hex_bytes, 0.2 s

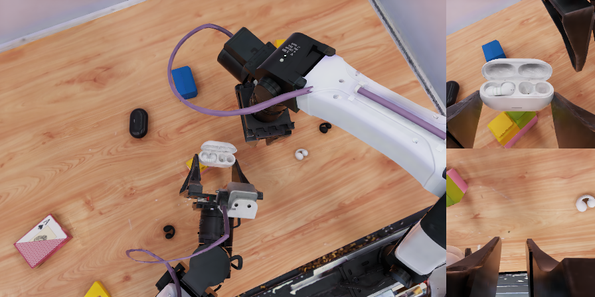R 69 648 196, -8 99 8, 98 7 18, 27. L -11 640 147, 7 -3 100, 97 25 -6, 68. Camera 755, 0 96 26, 100 0 0

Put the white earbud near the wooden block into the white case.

7CD8EC88E7BE7D774EB158008047FE800800800659
